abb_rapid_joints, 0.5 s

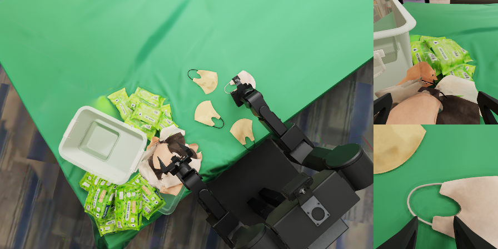R joints -12 1 5 -93 0 -9 72, 469 -195 21, 54 -3 -84, -7 -100 0, 42. L joints -1 -5 2 113 6 0 -43, 447 229 141, 94 0 -35, 0 -100 0, 99. Camera 364 204 1437, 9 -8 -99, -64 -76 0
T_ROB_R: MoveAbsJ [-11.5,1.3,5.2,-92.9,-0.3,-9.0,71.9], vmax, fine, tool0;
T_ROB_R: g_MoveTo 42.0;
T_ROB_L: MoveAbsJ [-1.2,-5.0,2.1,113.3,5.5,0.3,-42.6], vmax, fine, tool0;
T_ROB_L: g_MoveTo 99.1;

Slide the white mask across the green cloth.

T_ROB_R: MoveAbsJ [-11.4,1.6,5.2,-92.2,-0.6,-9.4,71.7], vmax, fine, tool0;
T_ROB_R: g_MoveTo 0.0;
T_ROB_L: g_MoveTo 99.7;
